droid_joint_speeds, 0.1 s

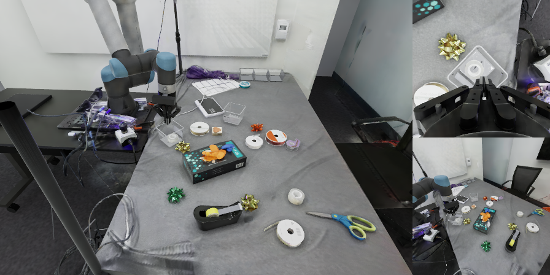R joints -231 -91 136 -131 -94 38, 313 -200 120, -10 0 -99, -99 -3 10, 1. Camera 566 -1029 683, -7 78 -62, 100 8 0

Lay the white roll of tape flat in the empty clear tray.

[-0.02, 0.39, 0.20, -0.64, 0.03, -0.02, 0.71]
